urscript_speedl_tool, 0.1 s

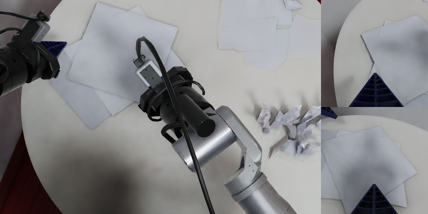R -23 1022 353, -44 60 67, 74 -18 65, 0. L -221 1032 425, 53 60 59, 74 0 -67, 0. Camera 1096, 0 97 26, 100 0 0

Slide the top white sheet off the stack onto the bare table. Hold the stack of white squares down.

speedl(in_tool([0.003, -0.016, 0.059, 0.05, -0.01, -0.07]), a=5) # right
rq_move(255) # right
speedl(in_tool([-0.019, -0.007, 0.018, 0.00, 0.00, 0.00]), a=5) # left
rq_move(255) # left
